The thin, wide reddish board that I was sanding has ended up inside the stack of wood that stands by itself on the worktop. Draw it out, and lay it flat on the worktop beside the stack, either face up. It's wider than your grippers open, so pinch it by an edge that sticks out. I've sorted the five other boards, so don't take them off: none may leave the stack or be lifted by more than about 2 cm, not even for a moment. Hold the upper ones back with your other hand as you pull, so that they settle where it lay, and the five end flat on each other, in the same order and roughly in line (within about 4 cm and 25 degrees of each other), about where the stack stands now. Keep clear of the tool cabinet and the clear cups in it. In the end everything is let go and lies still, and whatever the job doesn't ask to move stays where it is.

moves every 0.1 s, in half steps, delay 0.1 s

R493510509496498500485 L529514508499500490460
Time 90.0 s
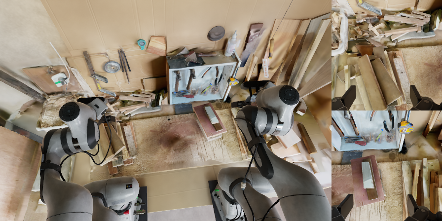C555 R595690391497586550600501506090e585649239 L412697375496590543600502507090e440649229

R486520516492496499485 L557528515498502482460
R474534531484494498485 L604550527498502468460
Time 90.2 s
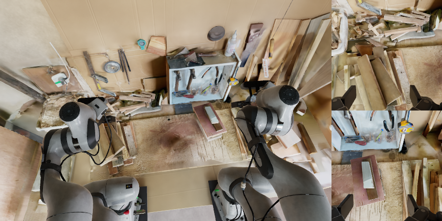C555 R595690392497587550600501506083e585649240 L413698375497590543600500507081e439649229

R462546544480490496500 L635564537497504457473
R455550553478488495500 L654574545498504451489
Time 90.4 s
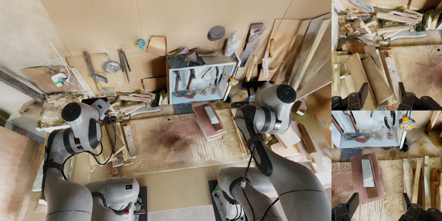C555 R593693392496588547600500507075e585647242 L420701376505591542600492506052e437648229

R455550559476488495500 L660578546496504449495
R456548561476490497500 L658578545496502447500
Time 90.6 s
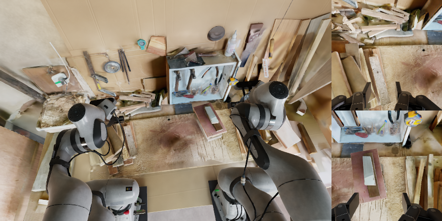C555 R591698395497591542599499510075e586642247 L432707379516589542598480504045e431646232

R456548561476490497500 L656578545496502447500
R459550559478492497500 L654578545494502447500
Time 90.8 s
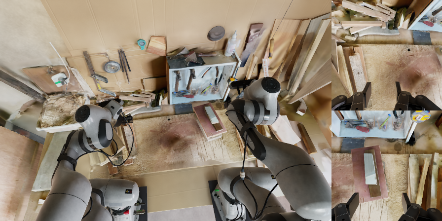C555 R587704399497594535599498514075e587636255 L447714383532585541593464502044e423641238

R457552557478492497500 L654578545494502449500
R457554553480492500500 L654580545494504451500
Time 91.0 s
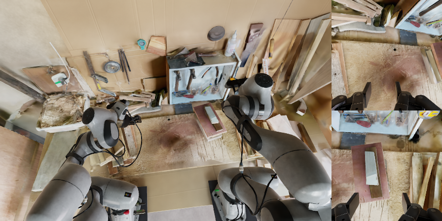C555 R586707401497595531599498516075e587632261 L456718385541582540589454503044e418638244

R457554551480492500500 L651582547496504453500
R460556549480492500500 L649584546495504455500
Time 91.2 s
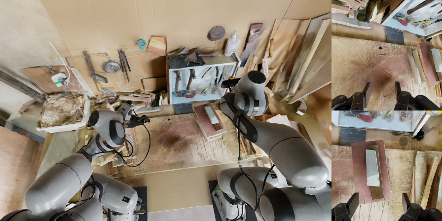C555 R583712404498597526598497518075e587629268 L469723387553575539581441502044e409633255

R460558548482492500500 L649584548495504455500e445472767
R462562548482492500500 L654578555496504453500e498480768
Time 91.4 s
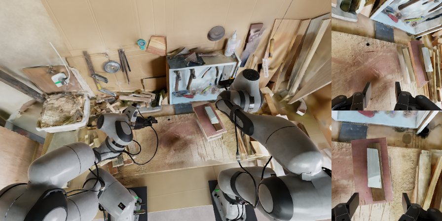C555 R581717406498598520598498520075e587626275 L479729389563569537573432502044e402630271

R464564546482494500500 L663578564498504451500e581474746
R466566544484494500500 L673582571498502449500e690462709
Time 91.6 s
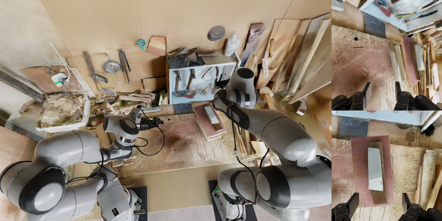C555 R579722409499599516597498522075e587624282 L489734390571562534565424503044e399629286

R467566542484494500500 L668584573500500454500e796458653
R474544533490494501500 L637564585508498465500e839466592
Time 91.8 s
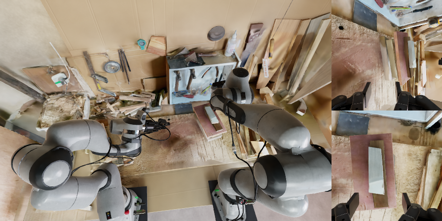C555 R578728411499599511597498524075e586623289 L500739389580552530553415506044e404628299

R474546531490494501500 L617554595513496475500e903496535
R479524524494496501500 L591556584514498486500e880528508
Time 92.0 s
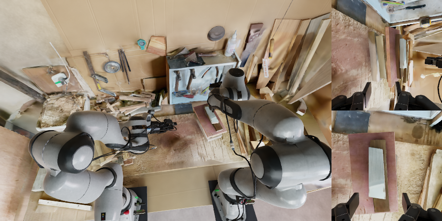C555 R576733412500600508597498525075e586622296 L510742393586540531540409508044e421626307

R479534526494496501500 L605578567510502485500e866584518
R477546525492494501500 L624592559505504476500
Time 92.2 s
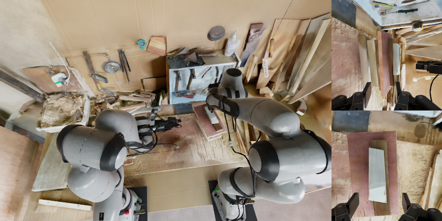C555 R575736413500600506597499526075e585622300 L519744399589531533531405504044e451627309

R477560527490494501500 L643604554500506468500
R477560527490494501500 L623602545495506471500
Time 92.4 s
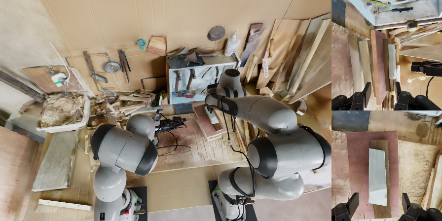C555 R575739414500600504596499526075e585622303 L528747401591524533525403502044e467633310

R479554528492494501500 L600588542495506473500e616626577
R483532524496496502500 L560548538496502481500e554576555
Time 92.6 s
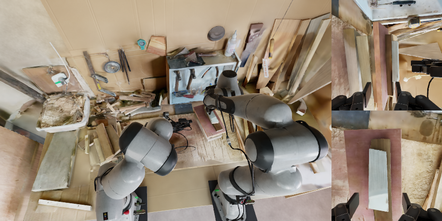C555 R574744415500600501596499527075e584622308 L537756403593518531518402502044e482644315

R488512519 L530510532497500488500
R490498515 L511484528499496492500
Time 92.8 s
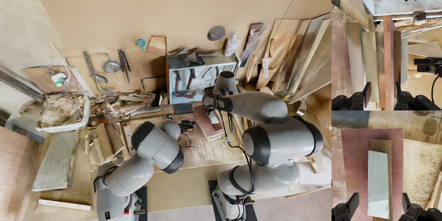C555 R573747416501600500596500528075e584623312 L542763404595515529515401503044e488651319

R491490511 L502472518499496492500
R491490509 L501476510499496494500
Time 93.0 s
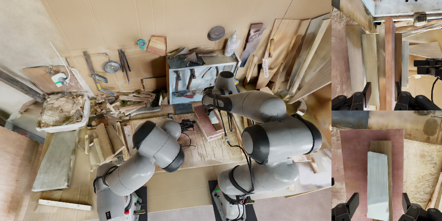C555 R573748416501600499596500528075e584623313 L543763406595515529514401503044e489653320

R491492509 L501478506499496494500
R491492507 L501480506499496494500
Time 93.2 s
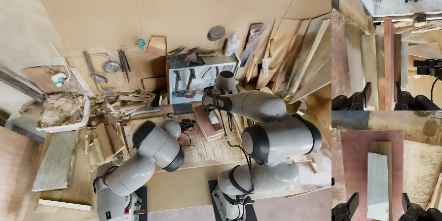C555 R573747417501600500596499528075e584623313 L543762407595514529514401503044e489653320

R492496503 L502482504
R494498499 L500488502
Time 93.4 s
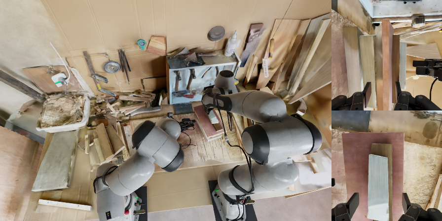C555 R572747417500600500596500529075e584623313 L543761407595513530513401504044e488652320

L498494500
hold
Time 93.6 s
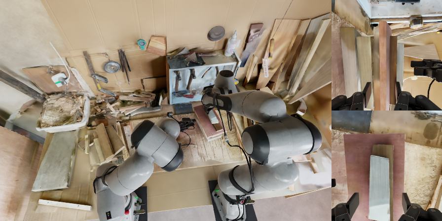C555 R572747418500600500596500529075e584623313 L543760408595512530512401504044e488652321

L498502496
L498504496
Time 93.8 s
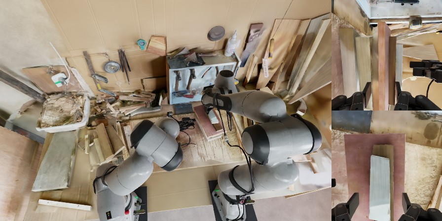C555 R572747418500600500596500529075e584623313 L543759408595512530511401504044e487651321

L498504496
L497504496
L496502498
hold
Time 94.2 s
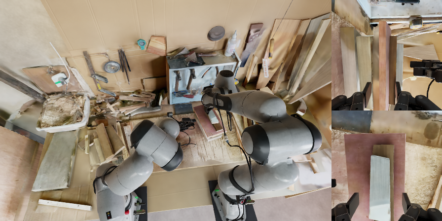C555 R572747417500600500596500529075e584623313 L543760408595512530511401504044e487651321

hold
hold
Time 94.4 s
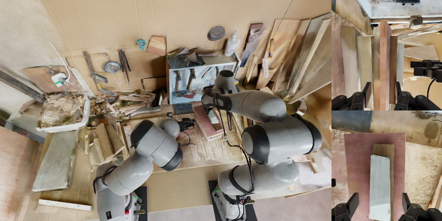C555 R572747417500600500596500529075e584623313 L543760407595512530511401505044e487651321

hold
R500514504 L518502502505500495500
R497530508 L535506506506500487500
R497546508 L551508510508502487500
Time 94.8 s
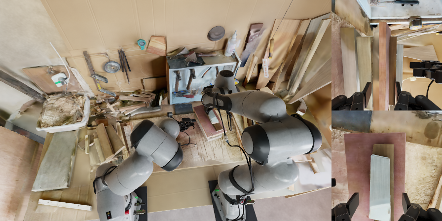C555 R572747417500600500596500529075e584623313 L544759408594510531509401504044e487652321

R497558510 L561518515507504489500
R497564510 L563524526505504493500e516542536
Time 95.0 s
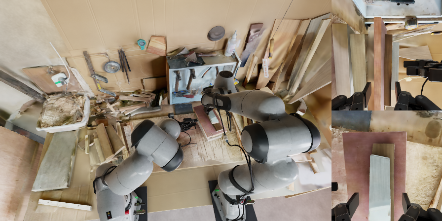C555 R572749417500600499596500529075e583623315 L547758407594506532505400503044e488652321

R497566506 L565528532504504497500e514542538
R498554504 L553530531
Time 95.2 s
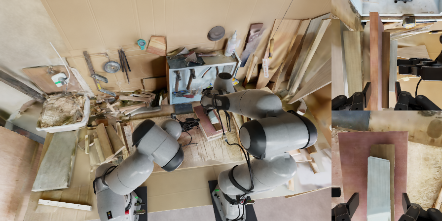C555 R572754418500600499596501529075e583624318 L551757407595503532502400502044e488653322

R498542502 L541530531
R498524502 L529532524
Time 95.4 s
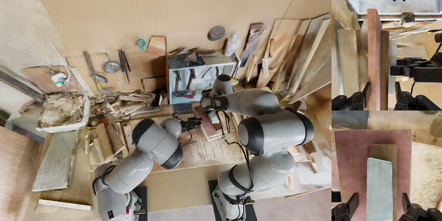C555 R572758418500600498596501529075e583624321 L554757409595501532501400502044e487654324

R498512500 L524534519e512530520
R498506500 L520534515e512530520
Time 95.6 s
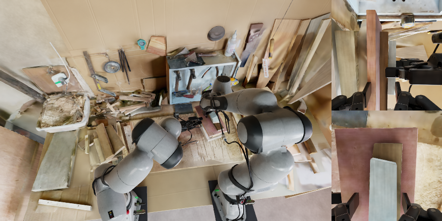C555 R572759418500600498596501529075e583625322 L555757410595501532501400501044e487654324

R498504500 L516534514
R498504500 L515534512
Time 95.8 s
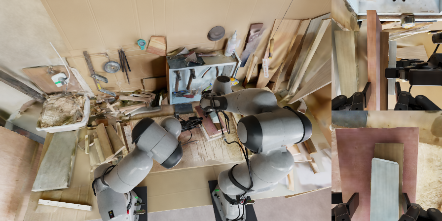C555 R572759418500600498596501529075e583625322 L556757410595501532501400501044e487654325

R498504500 L515532512
R498504498 L515530510
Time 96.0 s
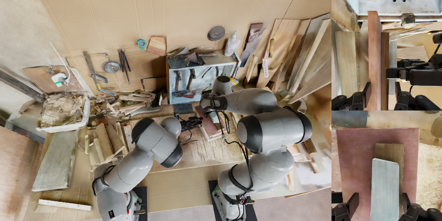C555 R572759419500600499596501529075e583625322 L556758410595501532501400501044e487654325

R498504496 L511524507
R498502496 L508516503
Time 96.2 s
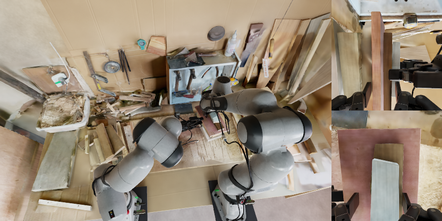C555 R571760419500600500596500529075e582625322 L557760411595502532502400501044e488656326

L500506502
L494498499
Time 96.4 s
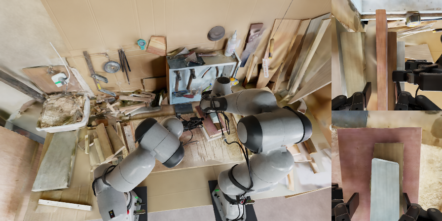C555 R571760418500600500596500529075e582625322 L558762411595503531503400500044e489658327

R498496498 L494492499
R498496498 L494490497
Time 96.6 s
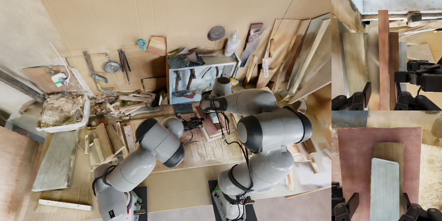C555 R571760418500600500596500529075e582625322 L558763412595503531504400500044e490658327

R498496498 L495490495
R500496498 L497490496
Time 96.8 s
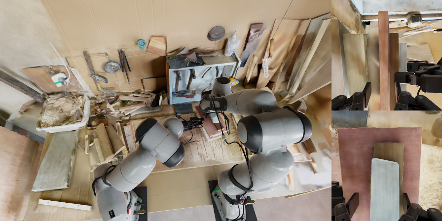C555 R571760418500600500596500529075e582625322 L558762412595503531503400500044e489658327

L497490494
L497490494
L497490494
L497490494
L497492494
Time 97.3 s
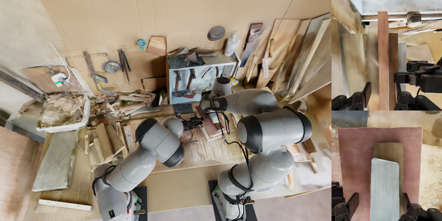C555 R571760418500600500596500529075e582625322 L558762412595503531503400500044e489658327

L495494493
L497498494
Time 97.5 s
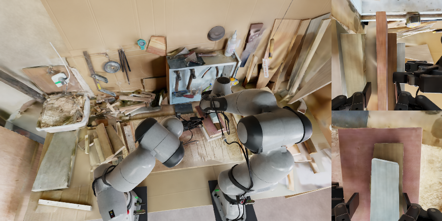C555 R571760418500600500596500529075e582625322 L558761412595503531503400500044e489658327

L498500496
hold
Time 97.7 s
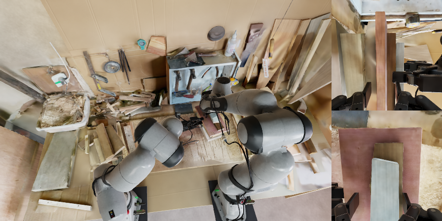C555 R571760418500600500596500529075e582625322 L558761412595503531503400501044e489657327

hold
hold
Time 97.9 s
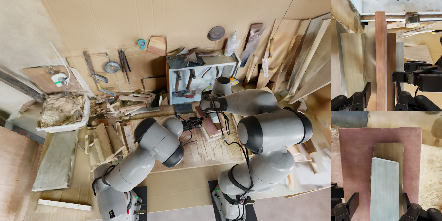C555 R571760418500600500596500529075e583625322 L558761412595503531503400501044e489657327

L510502501500502500491
L518504504500502500491
L522504505500502500491
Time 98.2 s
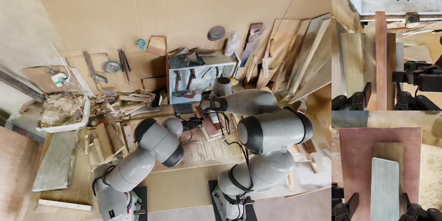C555 R571760418500600500596500529075e583625322 L558761411595503531502400501040e489657326

L525506507e496506514
L523506509e494506513
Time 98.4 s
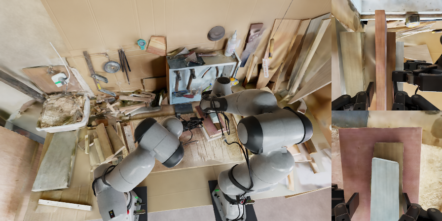C555 R571760418500600500596500529075e583625322 L558761411595502531502400501035e489657326

L519506512
L512506516
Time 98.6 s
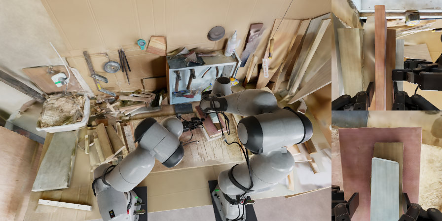C555 R571760418500600500596500529075e583625322 L560761410595501530501400502035e489657327

L510506517
L508506513
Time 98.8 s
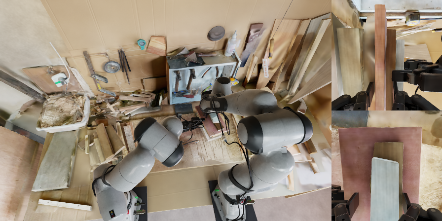C555 R571760418500600500596500529075e583625322 L560761411595502530501400502035e488657327

L505506509
L504504502
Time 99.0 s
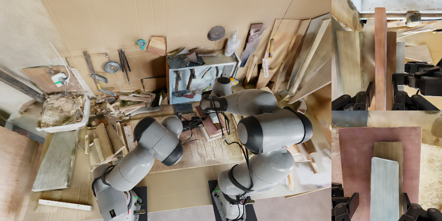C555 R571760418500600500596500529075e583625322 L560761412595502531502400502035e488657328

L504504498
L504502498
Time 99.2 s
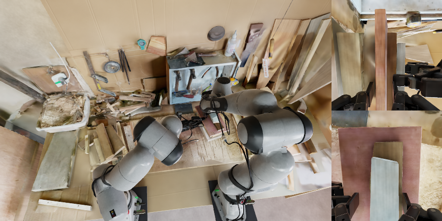C555 R571760418500600500596500529075e583625322 L560761413595503531502400501035e488658328

L504502498
L504502498
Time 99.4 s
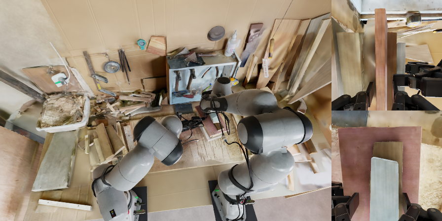C555 R571760418500600500596500529075e583625322 L561761413595503531503400501035e488658328

hold
R498500502498498500460 L502502498500500500465
R498500502500498500460 L502502498500500500465
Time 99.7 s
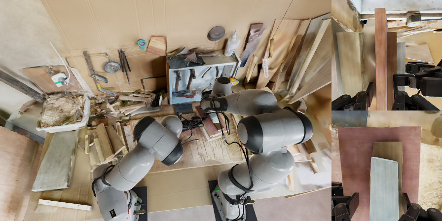C555 R571760418500600500596500529075e583625322 L561761412595503531503400501035e488658328

R498500502500498500460 L502502500500500500466
R498500504500498500460 L500502500500500500483
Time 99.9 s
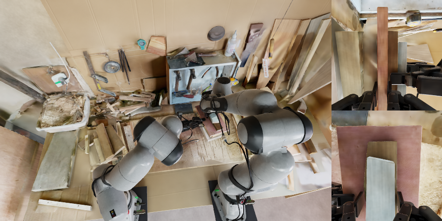C555 R571760418500600500596500529056e583625322 L561761412595503530502400501017e488658328

R500500504500498500460 L498502500500500500484
R500500504500500500460 L498502500500500500484
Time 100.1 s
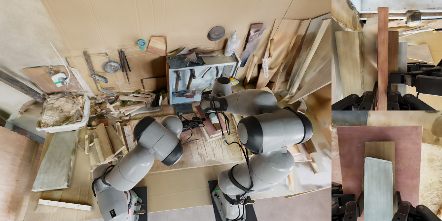C555 R571760418500600500596500529053e583625322 L561761412595503530502400501017e488658328

R500500504500500500460 L498502500500500500484
R500500504
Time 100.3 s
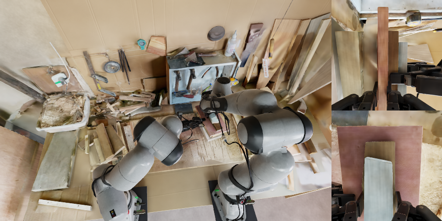C555 R571760418500600500596500529053e583625322 L561761412595503530502400501017e488658328

R500500504
R500500504
R500500504
R500494504
R500488504 L498500500
R502488502 L494500499
R502490502 L488500497
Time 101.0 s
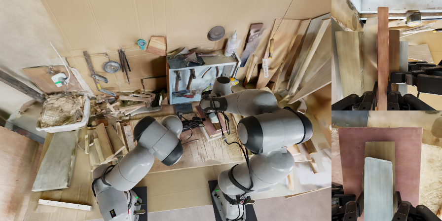C555 R571759418500600500596500529053e582625321 L561761412595503530502400501017e488658328

R502492500 L471500490e480486512
R502494498 L455500486e472482515
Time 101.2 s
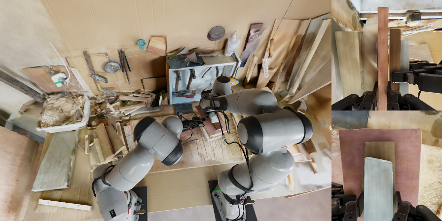C555 R571759419500600500596500529053e582625321 L561761412595503530503400501017e488658328

R502494496 L430500477
R502496496 L409498469
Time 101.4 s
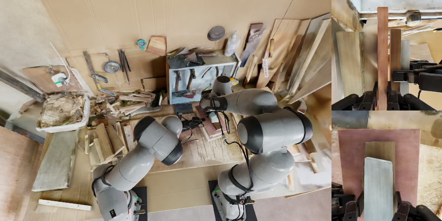C555 R571759419500600500596500529053e582625321 L560762412595503530503400501017e488658329

R502494498 L396494459
R502494498 L389490454
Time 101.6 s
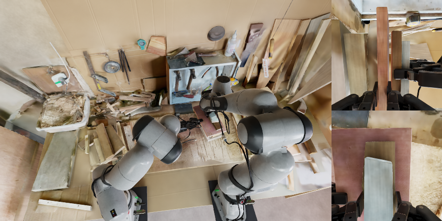C555 R571759419500600499596500529053e582625321 L555762411596502529502400500017e486657330

R502496498 L387486448
R502496498 L388484444498496504490
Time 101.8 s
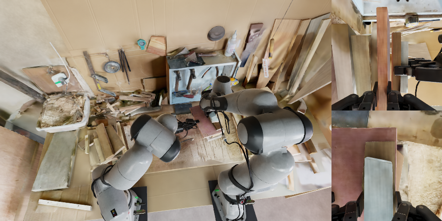C555 R571758419500600499596500529053e583625321 L549763409596502529502400500017e485656331

L392484441495496505490e430436497
L397482439495496509490e424430493
